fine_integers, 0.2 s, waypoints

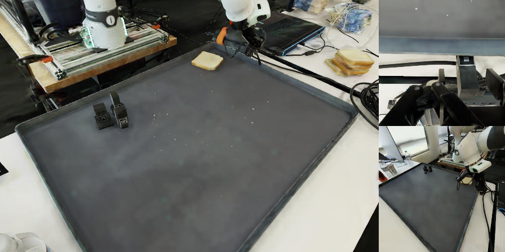R 434 385 34, -2 57 -82, -100 -5 -1, 56. Camera 893 -380 466, -50 48 -72, 67 74 3
43369,38490,3418,-19270,18338,5930,5633

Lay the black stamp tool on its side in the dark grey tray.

43258,38462,3611,-19232,18326,6025,1576
